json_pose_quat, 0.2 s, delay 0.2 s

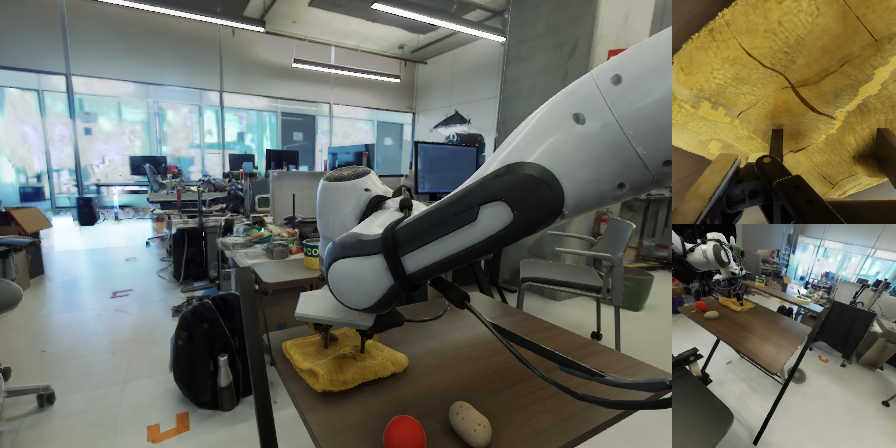R 794 258 20, 29 -15 -94, 54 84 3, 64. Camera 262 514 355, 90 -40 -17, -40 -92 2
{"arm": {"position": [0.794, 0.258, 0.020], "rotation": [0.164, 0.281, 0.945, -0.031], "gripper": 0.064}}

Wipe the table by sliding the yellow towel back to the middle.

{"arm": {"position": [0.790, 0.159, 0.012], "rotation": [0.156, 0.279, 0.947, -0.038]}}
